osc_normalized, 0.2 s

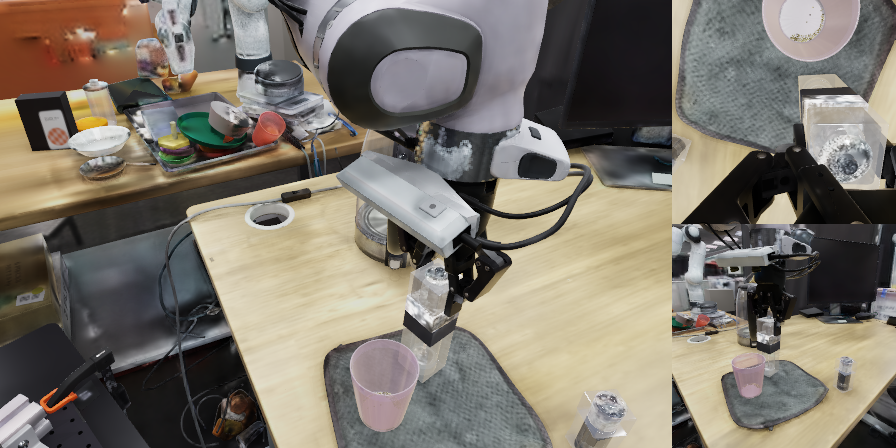R 472 -220 136, 0 1 -100, 18 98 1, 45. Camera 106 -415 511, 59 57 -57, 69 -72 0

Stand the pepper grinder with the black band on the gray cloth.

[-0.005, 0.003, 0.005, 0.000, 0.000, 0.000, 0.88]
